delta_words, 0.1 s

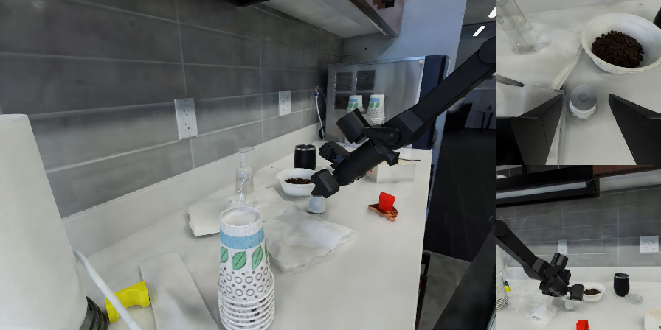R 187 273 631, -49 70 52, 73 1 68, 56. Camera 342, -1 29 96, 100 5 0

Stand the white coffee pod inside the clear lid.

R left 5 down 14 away 2 tipaway 0
